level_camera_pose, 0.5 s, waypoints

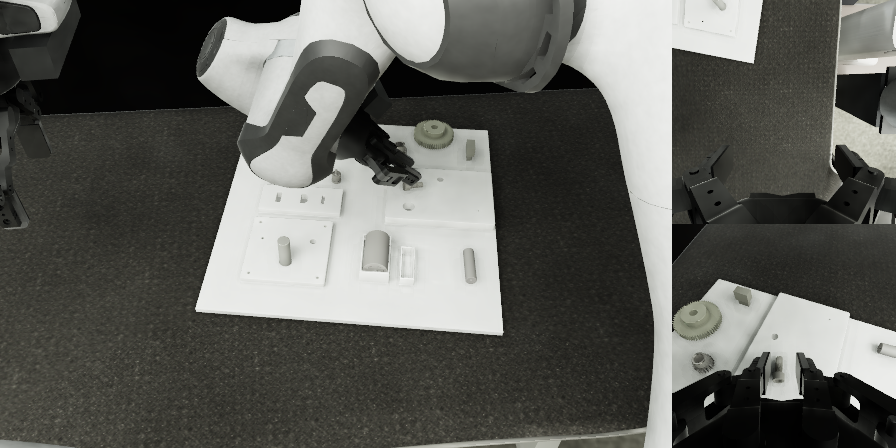R 86 637 686, 69 70 17, 25 -1 -97, 24. L -276 410 426, 2 100 -4, 9 -4 -100, 85. Camera 706, -1 74 67, 100 1 0
R522659422569570517525499403024 L431603357502600496509496400085

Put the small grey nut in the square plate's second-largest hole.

R521666422568571518526499403024
